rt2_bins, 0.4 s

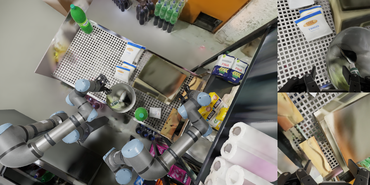R 780 -283 212, 16 12 -98, 40 90 18, 87. L 457 241 201, 22 -21 -95, -17 -97 17, 66. Camera 493 -39 1333, 6 5 -100, 58 -81 -1

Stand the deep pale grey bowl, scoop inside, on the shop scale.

0 128 128 128 128 128 128 0 132 125 112 128 128 128 100
